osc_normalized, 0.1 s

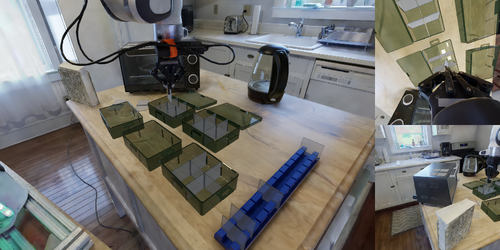R 533 -154 109, -2 6 -100, -80 60 5, 2. Camera 9 -560 384, 71 45 -54, 52 -85 -4

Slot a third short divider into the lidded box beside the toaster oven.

[0.006, 0.035, -0.009, 0.000, 0.003, 0.062, 1.00]
